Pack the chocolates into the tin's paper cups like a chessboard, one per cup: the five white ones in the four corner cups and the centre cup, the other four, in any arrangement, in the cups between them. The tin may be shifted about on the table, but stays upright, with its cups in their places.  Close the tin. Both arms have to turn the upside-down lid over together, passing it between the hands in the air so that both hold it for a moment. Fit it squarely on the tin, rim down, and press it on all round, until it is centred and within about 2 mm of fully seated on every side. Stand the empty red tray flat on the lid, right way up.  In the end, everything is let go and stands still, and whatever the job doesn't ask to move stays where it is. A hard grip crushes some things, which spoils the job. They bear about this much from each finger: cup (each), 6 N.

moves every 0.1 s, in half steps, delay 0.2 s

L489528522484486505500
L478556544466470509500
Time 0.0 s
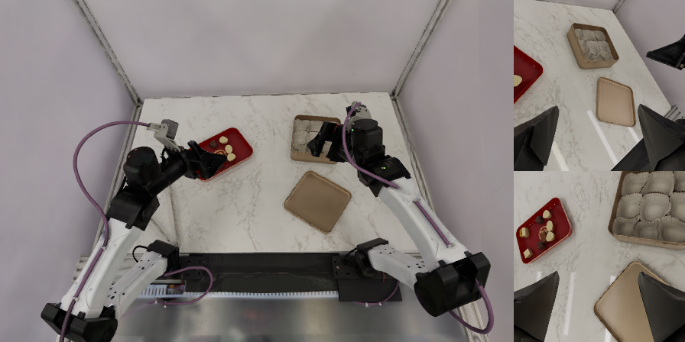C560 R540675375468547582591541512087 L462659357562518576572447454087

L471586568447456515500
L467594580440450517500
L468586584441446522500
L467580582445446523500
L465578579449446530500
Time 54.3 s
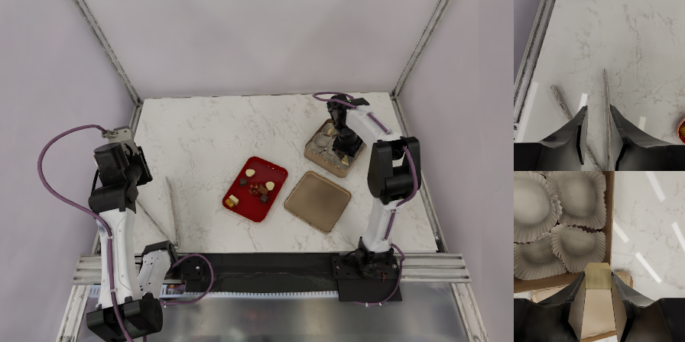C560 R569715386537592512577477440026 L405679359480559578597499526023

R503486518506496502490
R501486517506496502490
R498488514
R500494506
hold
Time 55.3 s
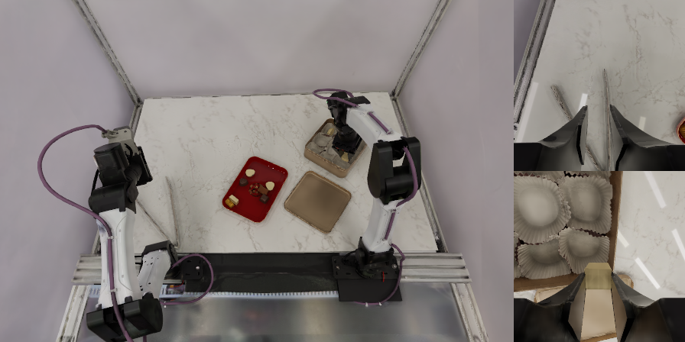C560 R569713388537592516579479443026 L405679359480559578597499526023

R498578506499506502490
R500584494496506501490
R501576490496506501490
R501562490496506501490
R502556486494506500490
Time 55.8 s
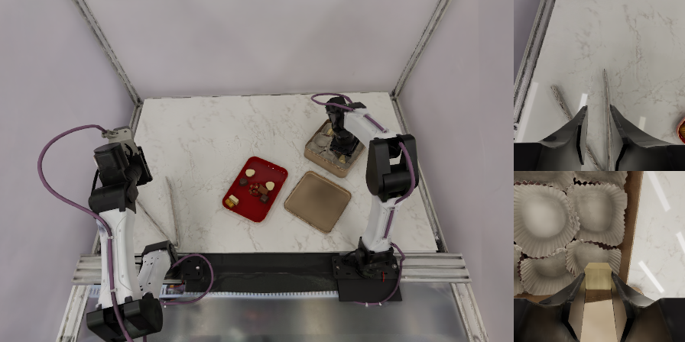C560 R569721391536592518579480442026 L405679359480559578597499526023

R503546484494506500490
R503536484494506500490
R502526486496506501490
R502522486496506501490
R502522486496506501490
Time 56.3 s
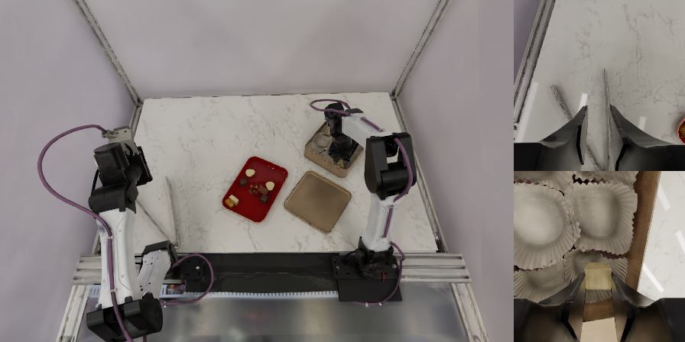C560 R569726390536592517579480442026 L405679359480559578597499526023

R503520484494506500490
R503518484494504500490
R501512490
R498508491
R499502498
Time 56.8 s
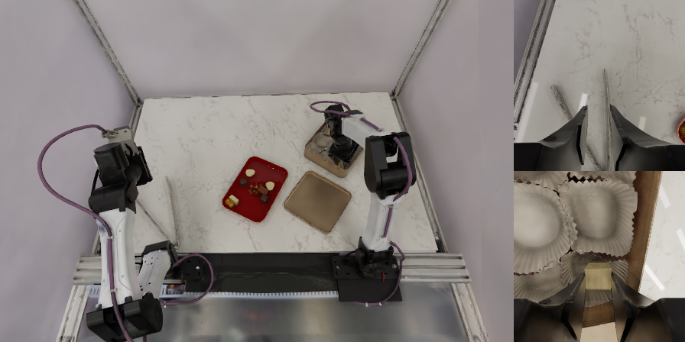C560 R569728389536592515578479441026 L405679359480559578597499526023

hold
hold
hold
R498496499500500500514
R498492499500500500505
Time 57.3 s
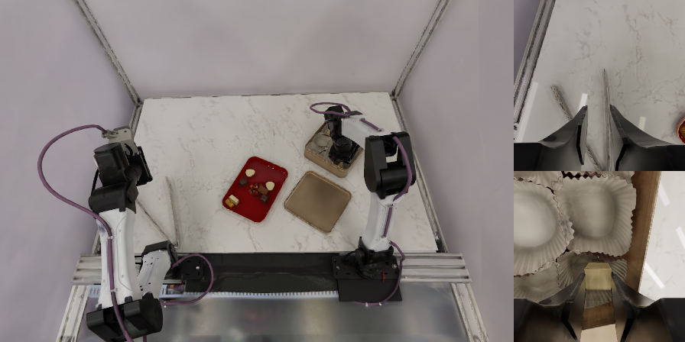C560 R569729389537592515578479441026 L405679359480559578597499526023

R496452501504500501500
R493412502508500500495
R476368489508500502500
R462332480510500503500
R415362464516498509500
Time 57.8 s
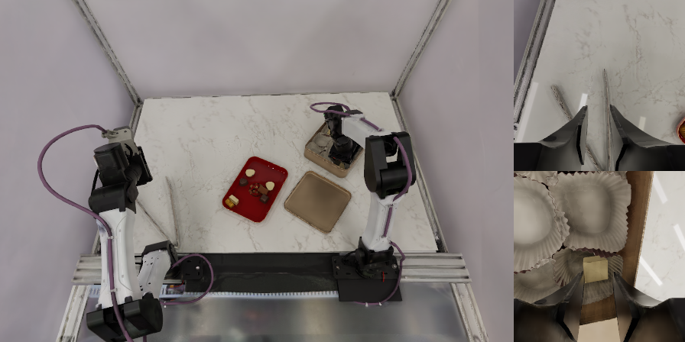C560 R569727388537592513577477441031 L405679359480559578597499526023

R367410449519494512500
R337466430514490515500
R331496424510492516500
R340518422502494513500
R345524426500496513500
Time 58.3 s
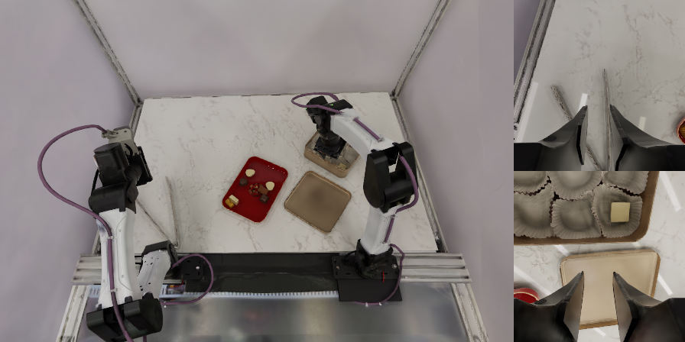C560 R549710383532592523581486443031 L405679359480559578597499526023

R345522426502496513500
R345524424501496511500
R344518428500496513500
R341508433504496514500
R363496450504496514500
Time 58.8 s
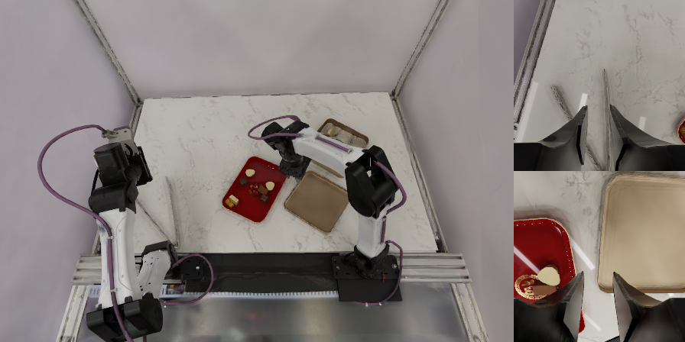C560 R519716368524593526586491450031 L405679359480559578597499526023

R389492460505496512500
R438490477502498507500
R471488487
R490486493
R492486493
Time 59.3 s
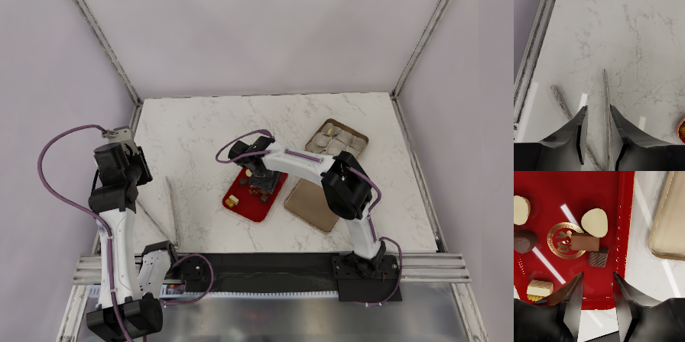C560 R497719360517594530589499454031 L405679359480559578597499526023

R492486493
R492486493
R492488493
R494492494
R497496495
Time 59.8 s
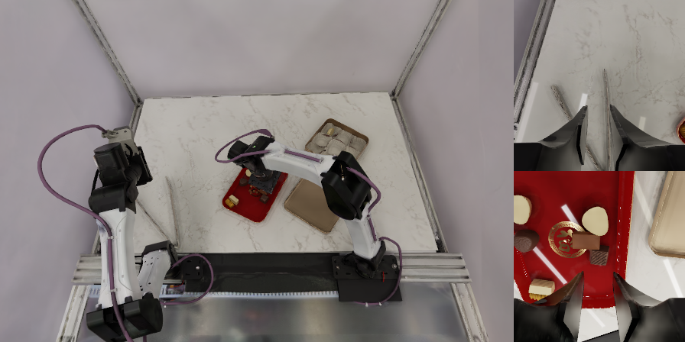C560 R496718360517594530588499453031 L405679359480559578597499526023

hold
hold
hold
hold
R497516503503510503511
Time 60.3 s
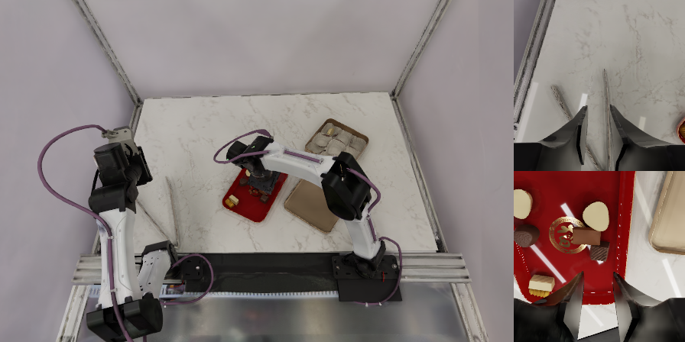C560 R496717359517594529589499454031 L405679359480559578597499526023

R493532504503518505511
R501550498501522502509
R509566492499522498500
R511560491497516495500
R506540494499510498500
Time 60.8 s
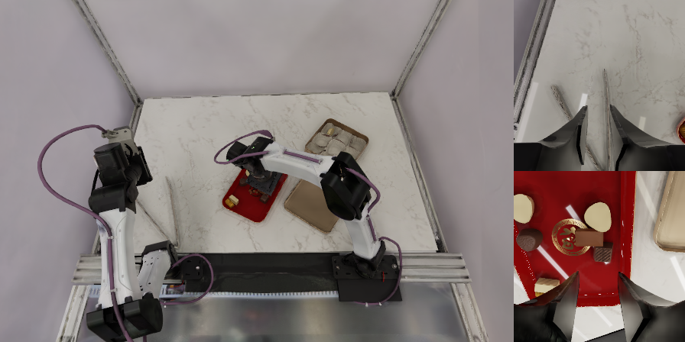C560 R495718360516594530586501449041 L405679359480559578597499526023

R501522498500506500500
R502514499
R505514497
R505514497
R505514497
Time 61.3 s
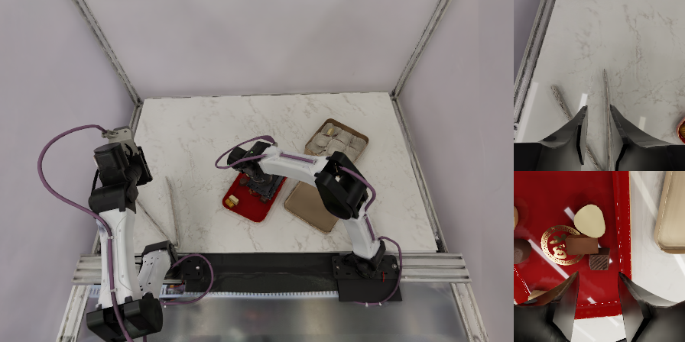C560 R496724359520594527582499443042 L405679359480559578597499526023

R502508499
R500504500
hold
hold
hold
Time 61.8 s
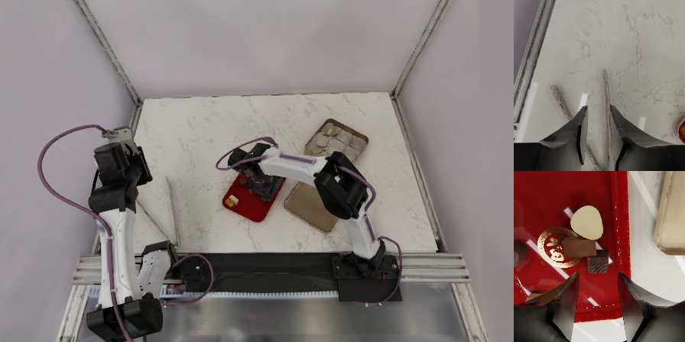C560 R496725359520594527582499443042 L405679359480559578597499526023

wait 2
R497514503502500501500
R491526508503500503500
R494536505
R497540503
R500526500502500501500
R500512500500500500500
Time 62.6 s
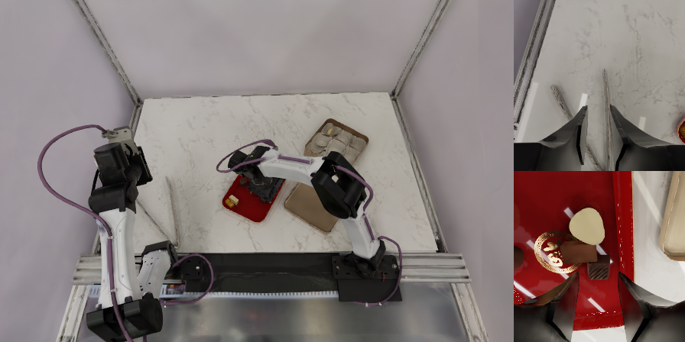C560 R496729359520594527582499443042 L405679359480559578597499526023

hold
hold
hold
hold
R500498500500500500475
R499498502500500500475
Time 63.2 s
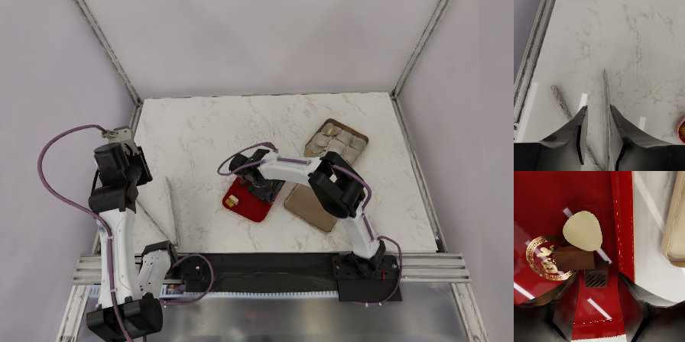C560 R496732358520594527582499443042 L405679359480559578597499526023

R499498502500500500481
R500498500500500500492
R500498500500500500492
R500498500500500500493
R497458503503500503490
R494420505506500508490
R505372506505498506490
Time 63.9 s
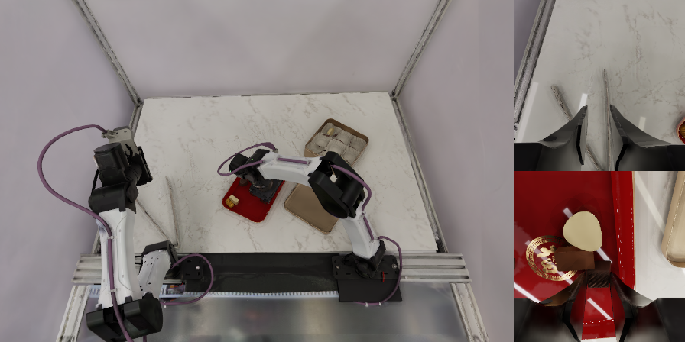C560 R496732358520594527582499443025 L405679359480559578597499526023

R516332503503498505490
R552348535506496508490
R592386563505496510490
R636440581
R656476593500498500490
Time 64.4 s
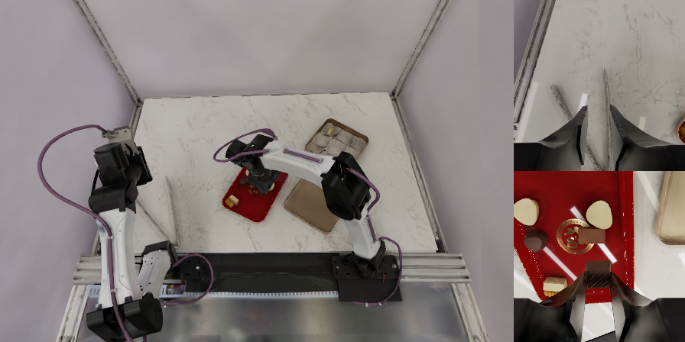C560 R496714361516594530582504443025 L405679359480559578597499526023

R649488587501494498490
R635482585504490501490
R630478588506488502490
R633478591506488500490
R633484593506488500490
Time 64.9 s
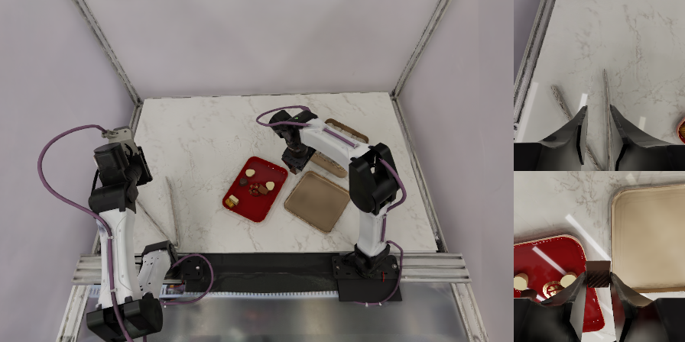C560 R526712378520595525578499438025 L405679359480559578597499526023

R630488594507490498490
R607502583507490498490
R583518571505492497490
R545518545504490499490
R518506531506490502490
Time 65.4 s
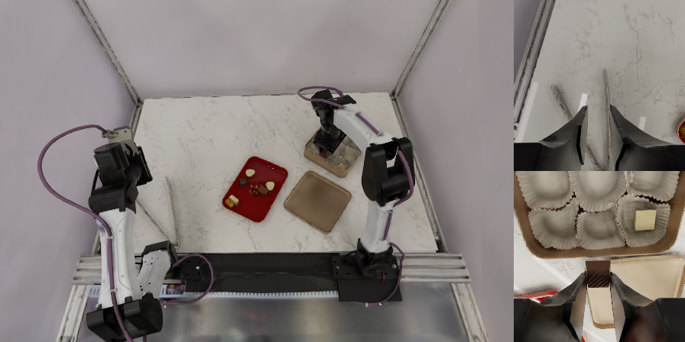C560 R552712393523595523576498436025 L405679359480559578597499526023

R501490523508492502490
R500486521510494503490
R501486519508494502490
R501486519508496502490
R499488516508496502490
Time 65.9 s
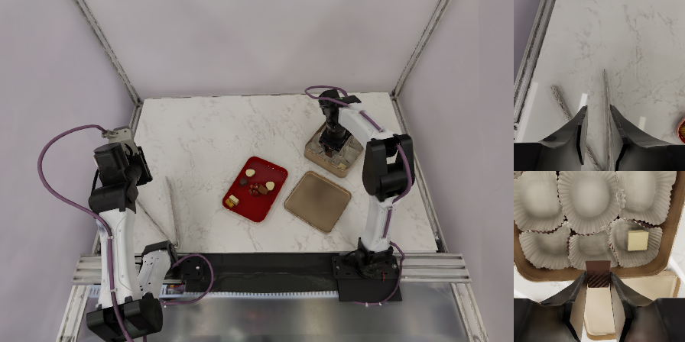C560 R556715395523595522577496437025 L405679359480559578597499526023

R498488514508498502490
R499492510
R501492504
R501492502
R502492501
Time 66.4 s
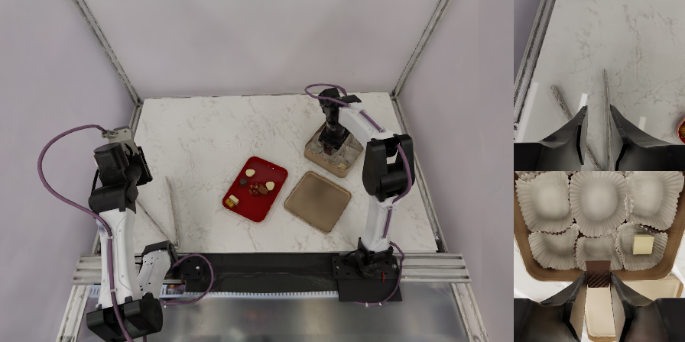C560 R555715397521594526579499439025 L405679359480559578597499526023

R502494501
R502494501
R502494501
R502494501
R502494501
R502494501
R501494498
R500494500
R501496498
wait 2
R501504498
